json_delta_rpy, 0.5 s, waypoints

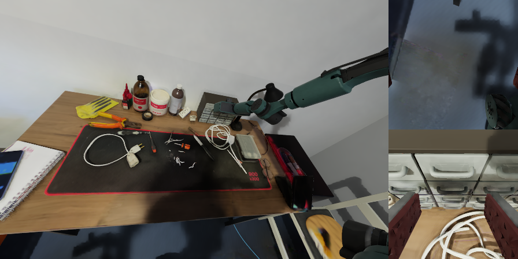R 797 -483 148, 67 -22 -71, -30 -95 1, 44. L 393 408 -329, 29 0 -96, 2 -100 0, 86. Base. Head -28 52. Camera 389 -21 558, 54 -44 -72, -37 -89 27

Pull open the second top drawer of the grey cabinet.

{"right": {"position": {"x": 24.1, "y": -5.1, "z": -9.4}, "rotation": {"roll": 0.5, "pitch": -0.2, "yaw": 0.0}, "grip": 0.52}, "left": {"position": {"x": 0.0, "y": -0.1, "z": -0.1}, "rotation": {"roll": 0.1, "pitch": -0.1, "yaw": 0.0}}}
